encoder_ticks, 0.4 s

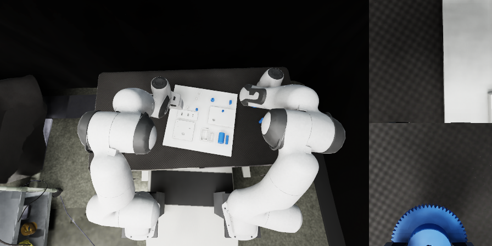R joints -14 31 2 -122 -2 152 45, 555 -369 68, -1 1 -100, -18 -98 0, 32. L joints -5 29 -6 -129 5 159 41, 525 138 60, 2 -1 -100, -20 -98 1, 30. Camera 48 29 1173, 32 0 -95, 0 -100 0
1885,2400,2071,663,2022,3774,2556,32,1986,2373,1982,576,2110,3853,2513,30

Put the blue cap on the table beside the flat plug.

1872,2443,2075,669,2026,3824,2539,0,1905,2364,1982,604,2115,3803,2417,30
